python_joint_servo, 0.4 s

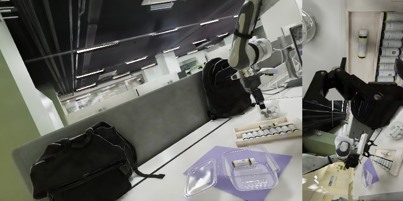R joints -30 20 6 -127 -2 146 -58, 504 -221 125, -1 0 -100, -57 82 0, 81. Camera 55 588 411, 88 -47 -6, -45 -81 -37
arm.servo_j([-0.519, 0.345, 0.105, -2.217, -0.029, 2.552, -1.017])
arm.gripper.move(0.081)

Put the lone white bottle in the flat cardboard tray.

arm.servo_j([-0.518, 0.349, 0.105, -2.212, -0.030, 2.553, -1.015])
arm.gripper.move(0.080)
